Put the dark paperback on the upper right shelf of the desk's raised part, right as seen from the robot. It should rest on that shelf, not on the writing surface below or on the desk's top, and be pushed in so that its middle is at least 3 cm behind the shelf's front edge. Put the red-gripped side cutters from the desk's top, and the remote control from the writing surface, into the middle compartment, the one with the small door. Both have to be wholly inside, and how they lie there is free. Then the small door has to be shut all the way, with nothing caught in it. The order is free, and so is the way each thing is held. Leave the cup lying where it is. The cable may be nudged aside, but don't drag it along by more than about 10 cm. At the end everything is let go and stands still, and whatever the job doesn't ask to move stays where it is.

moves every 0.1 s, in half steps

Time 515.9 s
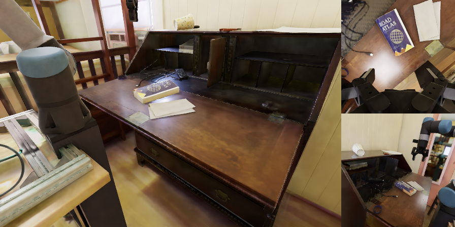C529 R466502430497600500509501400085

R528498513502498493500
R557498526503494487500
R599496546506490478500
R619496557507488473500
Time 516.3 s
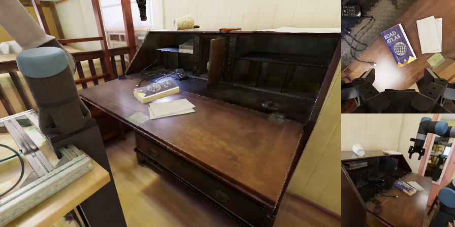C529 R478501436507600503513502401085

R636496565508486469495
R636496565506486469495
R636496565506486469494
R634496566508486469500
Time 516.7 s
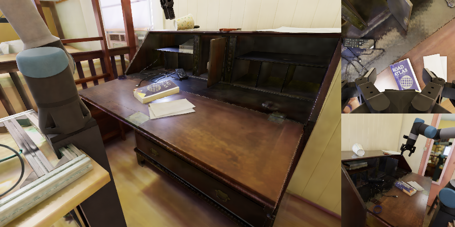C529 R504499448527596510522504402079

R634496566508486469500
R636496565508486469500
R634496566506486469500
R634498566508486469500
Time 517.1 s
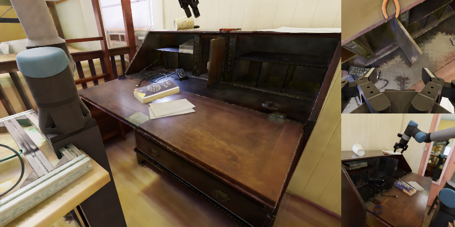C529 R529498460545588518531504405078

R634498566508486469494
R636498565509488471494
R628498559507488471493
R618498555505490474500
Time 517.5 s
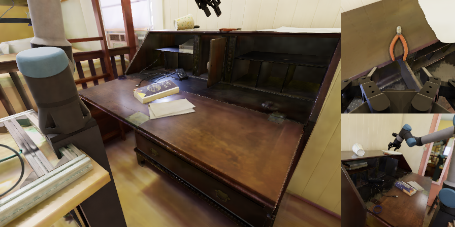C529 R553496472559576526539502408071

R588500541503492481500
R566502530503494487500
R530504513501496496500
R514506505
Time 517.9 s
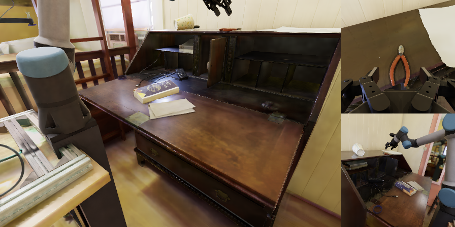C529 R564496477564571530543500409070

R499506498
R501504498
R501504498
R499504498
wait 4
R512518505500504500500
R523536510500508500500
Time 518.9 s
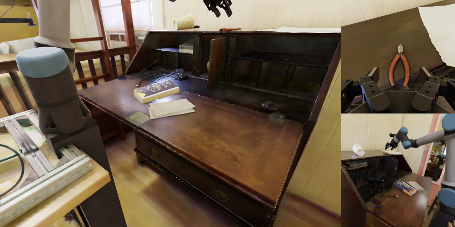C529 R565498477564571529541500409070

R531548515500510500500
R531546515500508500500
R522536513
R513526511
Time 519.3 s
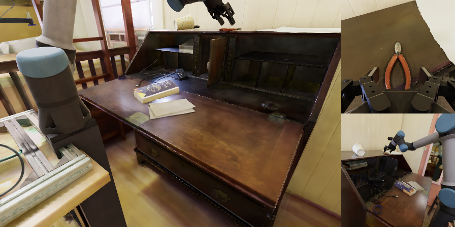C529 R570506479565572526537500407070

R507520511
R506522509
R504514507501500498489
R500504506501500498489
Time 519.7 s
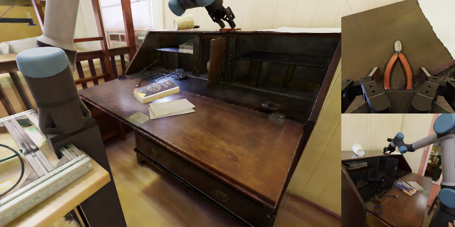C529 R571509479565571526537500407064

R499500504500500500460
R497500505500500500460
R497500505500500500460
R499500502500500500460
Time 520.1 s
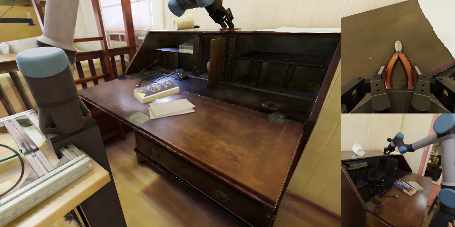C529 R571509480566571526537500407046

R501500502500500500460
R500500500500500500460
hold
hold
